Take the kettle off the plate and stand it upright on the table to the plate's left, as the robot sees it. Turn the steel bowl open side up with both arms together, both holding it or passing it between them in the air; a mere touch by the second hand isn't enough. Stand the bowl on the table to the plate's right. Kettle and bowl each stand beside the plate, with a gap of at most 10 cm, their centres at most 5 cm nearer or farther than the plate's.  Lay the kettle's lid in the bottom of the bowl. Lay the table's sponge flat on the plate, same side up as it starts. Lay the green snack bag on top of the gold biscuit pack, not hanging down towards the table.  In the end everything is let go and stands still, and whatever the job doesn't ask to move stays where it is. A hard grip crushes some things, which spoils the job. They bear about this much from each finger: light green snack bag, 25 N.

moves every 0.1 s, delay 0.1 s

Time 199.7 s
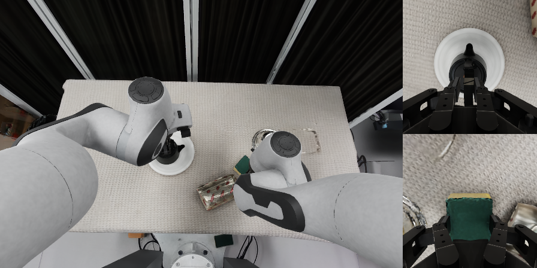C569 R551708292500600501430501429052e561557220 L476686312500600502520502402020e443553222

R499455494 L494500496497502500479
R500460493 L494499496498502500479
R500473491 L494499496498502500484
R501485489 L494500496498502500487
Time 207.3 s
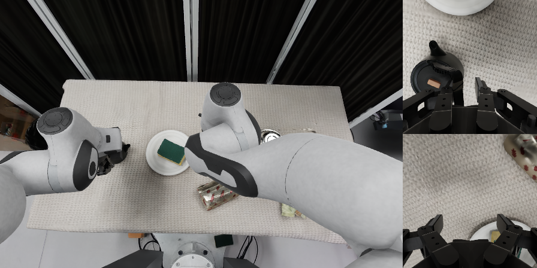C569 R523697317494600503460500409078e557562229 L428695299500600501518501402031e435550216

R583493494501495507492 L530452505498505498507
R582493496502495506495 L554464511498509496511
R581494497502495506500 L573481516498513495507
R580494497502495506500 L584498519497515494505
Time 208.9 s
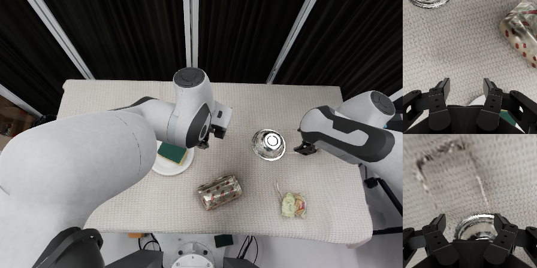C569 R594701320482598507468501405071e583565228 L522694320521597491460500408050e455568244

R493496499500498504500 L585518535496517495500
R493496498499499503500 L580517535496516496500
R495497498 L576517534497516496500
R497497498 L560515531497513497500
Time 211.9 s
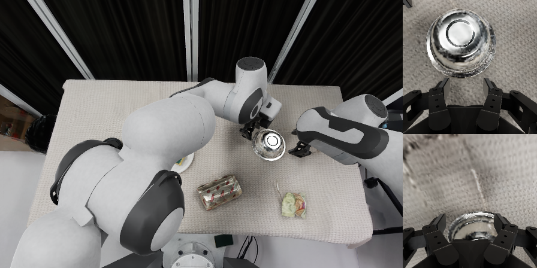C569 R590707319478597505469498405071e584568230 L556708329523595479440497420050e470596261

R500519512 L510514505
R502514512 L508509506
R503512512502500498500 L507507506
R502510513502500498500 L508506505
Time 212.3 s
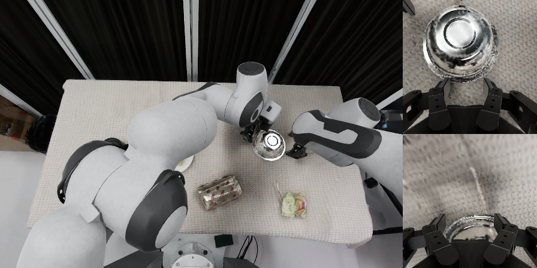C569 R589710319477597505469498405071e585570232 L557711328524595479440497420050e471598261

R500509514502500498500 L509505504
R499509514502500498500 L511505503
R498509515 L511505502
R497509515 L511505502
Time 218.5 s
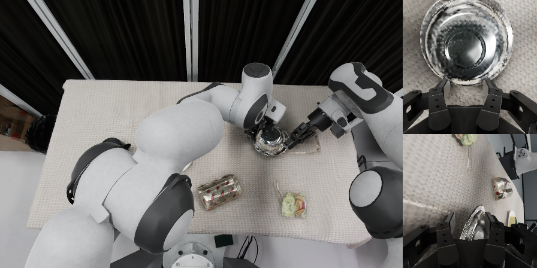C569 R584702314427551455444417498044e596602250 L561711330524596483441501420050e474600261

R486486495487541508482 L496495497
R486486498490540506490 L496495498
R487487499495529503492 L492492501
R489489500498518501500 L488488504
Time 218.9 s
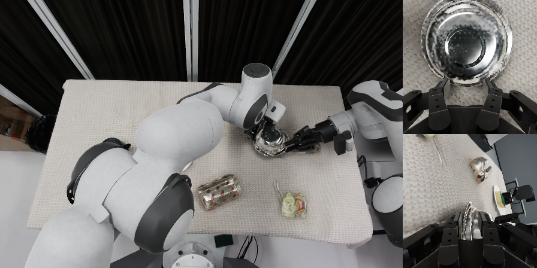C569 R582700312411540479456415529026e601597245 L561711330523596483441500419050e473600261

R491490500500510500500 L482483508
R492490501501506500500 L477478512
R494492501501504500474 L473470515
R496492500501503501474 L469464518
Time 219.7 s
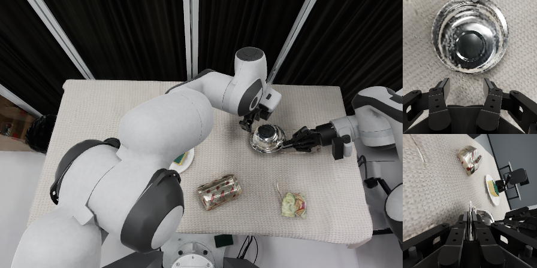C569 R579697313410540485457415532004e600591242 L554699337524596483441500419050e469595261

R503502498 L485486503
R503504499 L486492501
R502504499 L486494501
R502504500 L486494502
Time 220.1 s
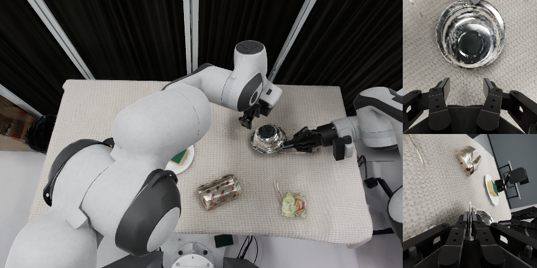C569 R580697313409540486458415532004e600590242 L553697337524595482441500419050e468594261

R501504500 L486494502
R501504500 L489495501
R501503501 L493495499
R501503501 L498497497
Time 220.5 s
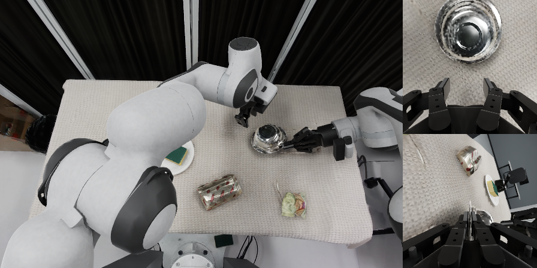C569 R580697313409540486458415532004e600590242 L550696338525595481440500420050e467593261

R501503501 L501499496
R501503501 L502500497
R501503501 L501501499
R501503501 L501502501
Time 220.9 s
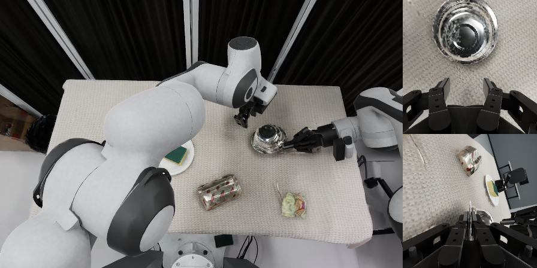C569 R580697313409540486458415531004e600591242 L550695337525595481440499420050e466592260

R501503501 L501501502
R501503501 L501501502
R500502501 L501501502
L501501502
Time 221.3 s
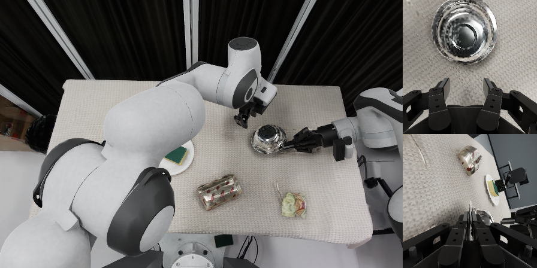C569 R580697313409540486458415532004e600591242 L550696336524595481440499420050e466592260

L501501502
L501501502
L501501502
L501501502
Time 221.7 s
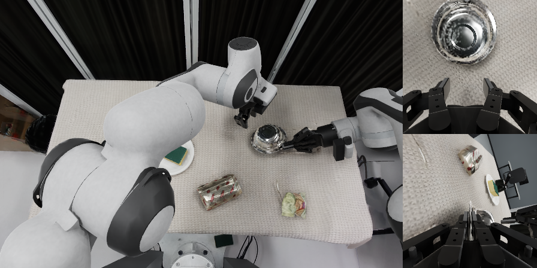C569 R580697313409540486458415531004e600591242 L549695337524595481440500420050e466591260

R503485499501499500496 L493489508
R507471498 L485477513
R508468494513492504496 L473465511493489501500
R507467489525486507496 L463457505485480502500
R503474487535481511496 L461464493477472503500
R498480486540479513497 L464474484474467503500
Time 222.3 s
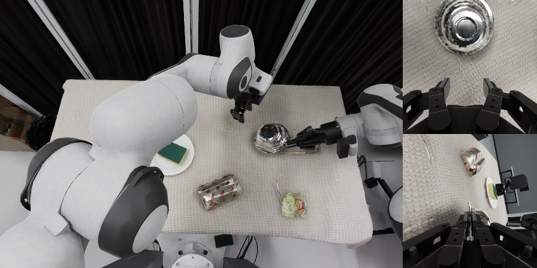C569 R583694313410541484457411511003e601591242 L542686339527593476453491412050e463588260

R494485489542478515497 L472486477472465503500
R491488491543477516497 L477494471470464504500
R489490494543476516497 L478498467469463504500
R488491498543476516497 L477497466469463504500
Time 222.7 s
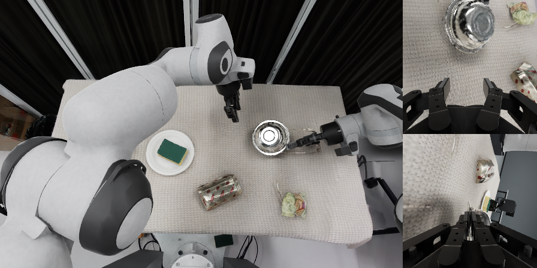C569 R581695311411540480469412465003e603591241 L535683335536585463487465407050e457585260

R488490503544476516497 L476495465469463504500
R489489506544476517497 L475492465470463505500
R488487508544476516497 L474491464470464505500
R487486509544476516497 L475490463470464505500
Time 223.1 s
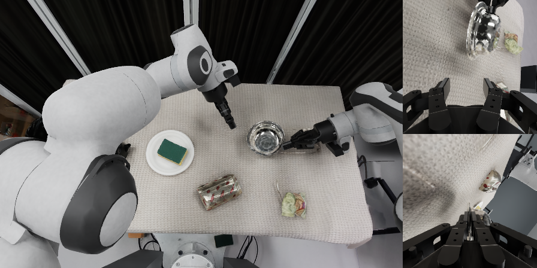C569 R577696313412540474495438422003e604595242 L528683327552573455525437427050e451581258

R485483511544477516497 L475490463469464504500
R484481512544477516497 L475491463469463504500
R481481512544477517497 L475492464470463504500
R478481512544477518497 L476493465471463505500
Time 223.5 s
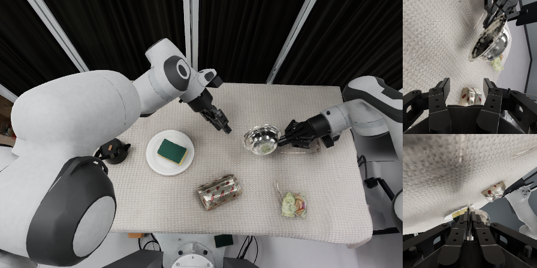C569 R572694317413540470522477405003e604597243 L522682319566561456548421463050e446574254

R474483510543478521497 L477494466471463506505
R470484509542478523497 L477493465471463506505
R466486507541479525497 L478493467472465505500
R463486505540479527497 L479493468474467505500
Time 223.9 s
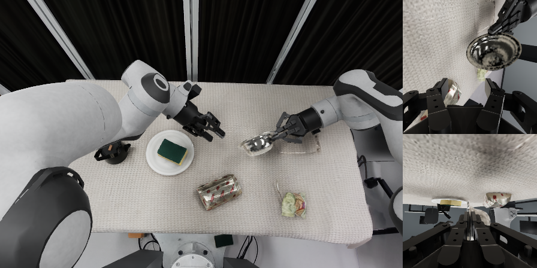C569 R562692320413537466543522412003e604601245 L516681312578553467558418507055e442568248

R461483504539478528497 L482494473479473504500
R460480502538478529497 L486494477483479504500
R462476500536478528497 L492494484489487503500
R464474498534479527497 L496495489494493502500
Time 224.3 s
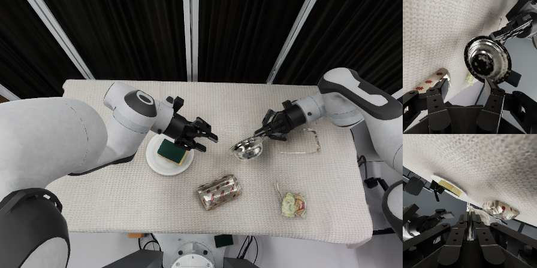C569 R549691321413530460549561438003e604606247 L512681307583551475556423531055e441563242

R473474497527483523497 L499496494497497501500
R480475496522486518497 L500497496
R490478496514490513497 L500497497
R497481496508493508497 L500498497
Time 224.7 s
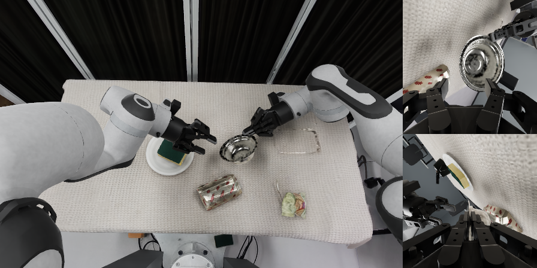C569 R543689322414527456546579458003e603609249 L512680306583551476556424532055e441562241

R501482496504496506497 L500498498
R502483496503497505497 L500498498
R501483495502497504497 L501498499
R501482495502497504497
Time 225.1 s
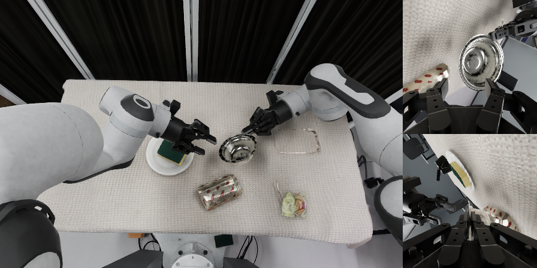C569 R543689322414526455545580461003e603610249 L512680306583551476556424533055e441562240

R501484496501498503497
R502488496
R502494497
R501498497
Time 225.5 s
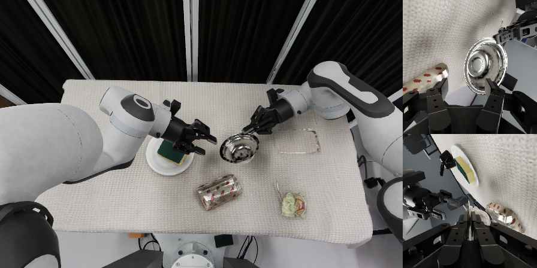C569 R543685321414524454543582462003e604610248 L512679306583551476556424533055e440562240

R500499497
R499500497
R499500497
R499500498
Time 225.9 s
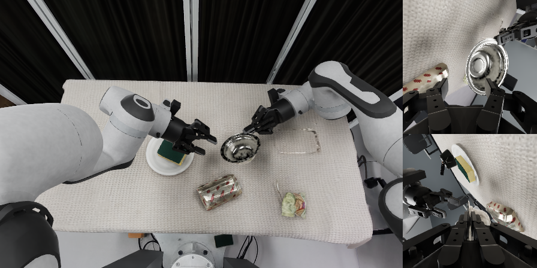C569 R543685321414524454543582462003e604609248 L512679306583551476556424533055e440562240

hold
hold
hold
R500502501
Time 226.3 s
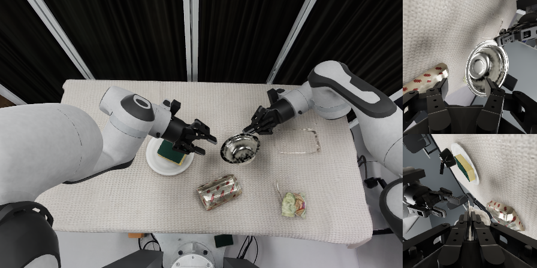C569 R543684320415524454543582462003e604609248 L512679306583551476556424534055e441562241

R501502501
R501502501
R501502501 L508506497496498496500
R500502501 L517510493493496492500
R500502501 L524514492492495491500
L527516491493496491500
L527515493495498493490
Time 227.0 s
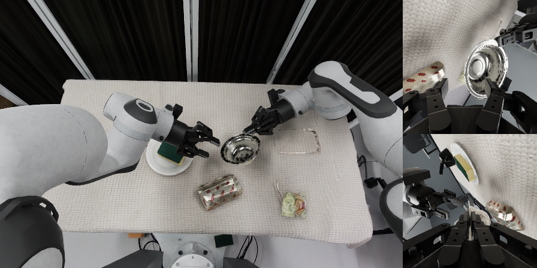C569 R543685320415524454544582462003e604609248 L517682303586545476551424541055e441563242

L527514495498499495490
L526512498501500497489
L526512500502500498495
L520509502503501498500
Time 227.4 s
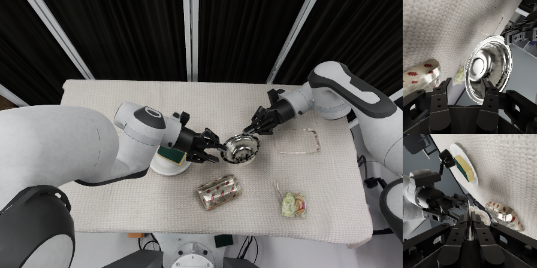C569 R543685320415524454544582462003e604609248 L523685300588542476548425544040e442566245

L514507504503501498500
L508505506503500498460
L505505507502500498460
L505504507502500499464
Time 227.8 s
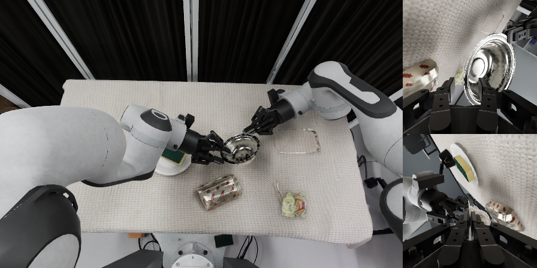C569 R543685320415524454544582462003e604609248 L525686300588541476548424544022e443567246

L504504506502500499473
L504504504501500499483
L503502502501501499488
R498499499 L503500501502501500488
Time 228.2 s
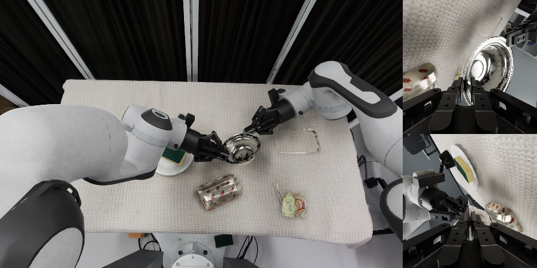C569 R544685321415525455544582463003e604609248 L526688301588541476547423544011e443568248

R497498499 L502498500501501500489
R497498499 L502497500
R497498499 L502497500
R497498499 L502497500
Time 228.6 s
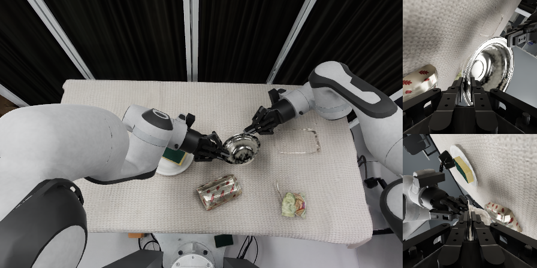C569 R544685321415525455544582463003e604608248 L526688301588541476547423543011e444568248

R497498499 L502497500
R497498499 L502497500
R497498499 L502497500
R497498499 L502497500
R497498499 L502497500
R497498499 L502497500
R497498499 L502497500
R497498499 L502497500
R497498498 L502497500
R497498498 L502497500
R497498498 L502497500
R496498498 L502497500
R496498498 L502497500
R496498498 L501497500
R496498498 L501497500
R496498498 L501497500
R496499498499499501527 L502497499
R496499498499499501527 L502497499
R497499499499499501524 L502497499
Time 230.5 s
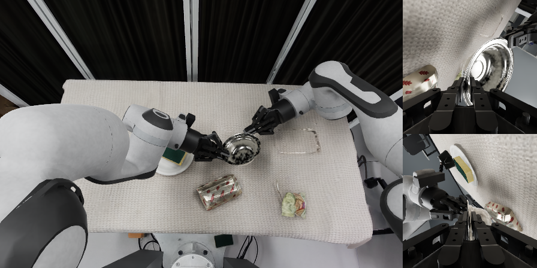C569 R543685320415525454544581462014e604608248 L527688301588541476548423542010e444568248

R499499501501500501516 L499498499
R509501512501500502507 L497498500
R519503523 L495500500
R527504533 L495500499
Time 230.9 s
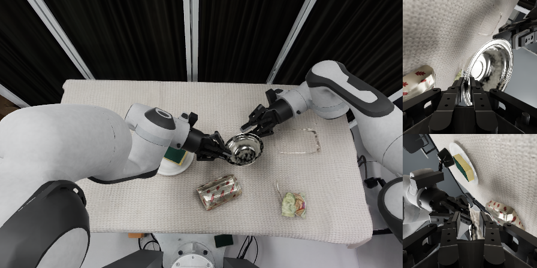C569 R543684322415524452544581462030e602611250 L528687301588541476548422541010e444568248

R533509541 L495500499
R537509539503502496500 L490505503504500505490
R539508535504502492500 L486509508510502510490
R536509514507501486511 L479514515520506517490
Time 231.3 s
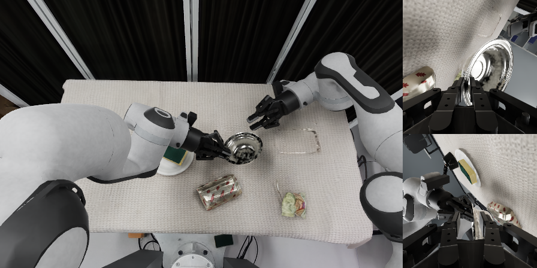C569 R551683330415526454545581462031e601615251 L525689304586546479550423538010e445567247

R533510492508501482511 L483511510518507515490
R532511471511501476509 L482512513522509519490
R530511464511501476500 L487509507517508515490
R534510447513501471509 L484514510521509518490
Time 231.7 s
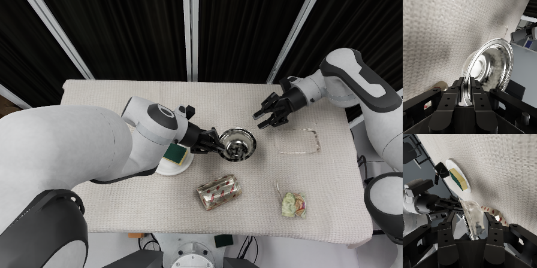C569 R555685327420542458557575466042e602605247 L521691309578561485563425522010e446566245

R532509448512500474509 L487511505515507513490
R536511436514500469509 L483516508519508517490
R532510445512500474500 L485513504515507513490
R537511434515500468510 L485520503514507513490
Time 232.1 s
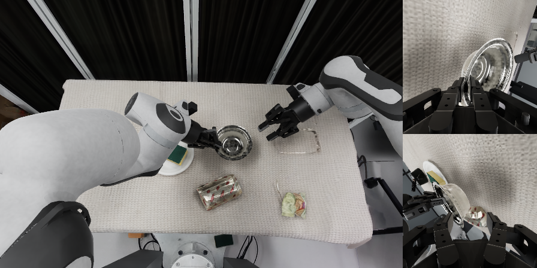C569 R561687314431563464572562470052e599582235 L519695313569572492572431508010e448565243

R543511425518501462510 L486526503513508513490
R548511414520501456516 L488531501510507511490
R551508404521500452509 L492534499507506508490
R552506396520500449522 L495532498504505505490
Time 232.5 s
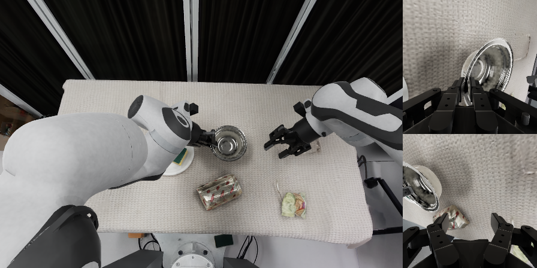C569 R570690297457588479589537474071e583562217 L516701313563577496577437501010e450566244

R551506391520500448515 L497529499503504503490
R547512398517500453513 L499520502503503502490
R543518410515500458500 L501513504503502501490
R534520442511499470500 L502508505503502501490
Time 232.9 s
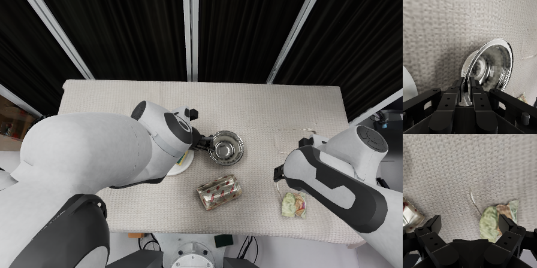C569 R579695271493599491597504475085e563550201 L515705312562578495578438499010e451568246

R525521471508498481500 L501507505503502501490
R516514494506498490500 L501507504503502501520
R510507507505498496500 L501507504503502501520
R504502512504498500500 L501507504502501501518
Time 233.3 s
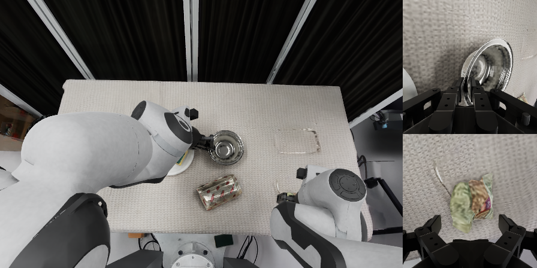C569 R584701260510599494596489475085e555549196 L515705313562578496578438498020e451568247

R502500514504498500500 L501506502501501501510
R501499514504497500500 L493493501
R501498513504497500500 L484480501
R500499511502498500500 L477465501
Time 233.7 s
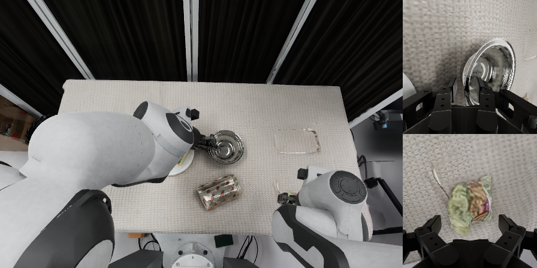C569 R584701262510599497596489475085e557549197 L515707314561579496579438497030e451568247

R500499508 L473451498
R500500505 L465438492499502502500
R500500502 L458430486498502505500
L438443480498504511500
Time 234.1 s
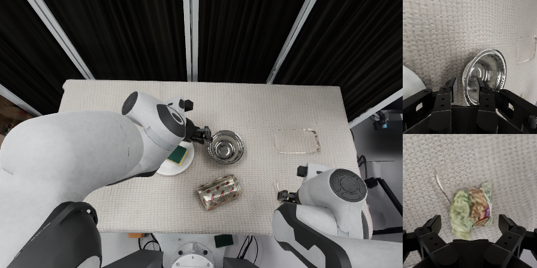C569 R585701264510599498597490476085e558549198 L508694319560580499579440493030e448563240

R500500499 L421460476498505516500
L408477473498506519500
L404487472498506521500
L404491472498506521500
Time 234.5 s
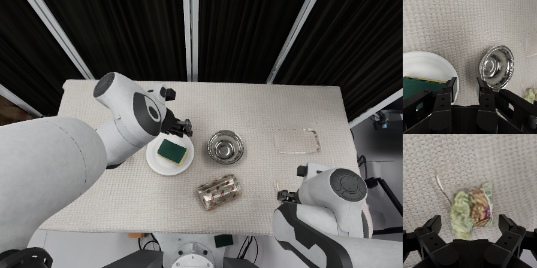C569 R584701264510599498597490476085e558549198 L481685319543590499589457484030e443556229

L406491473498505521500
L408490474499505521500
L409490474499505522500
L409490474500505522500
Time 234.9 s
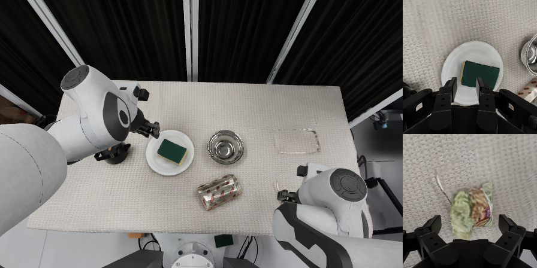C569 R584701264510599498597490476085e558549198 L457685318526597499594475477030e439553225

L409490475500505522500
L419499477500504519500
L430509479501503517500
L454520481500501512500
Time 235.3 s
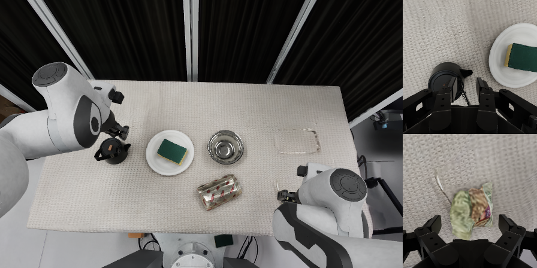C569 R584701264510599498597490476085e558549198 L430684316505600500595495469030e435552222

L475527482500499508500
L489522485499498504500
L494515487498497503500
L495507489498497502500
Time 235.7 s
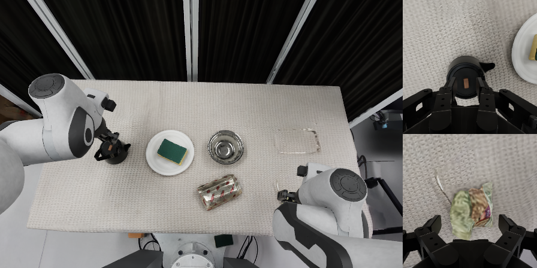C569 R584701264510599498597490476085e558549198 L427690314502600501595498468030e434553224

L496502490499497502500
L496500491499497502500
L496500491499497502500
L496500491
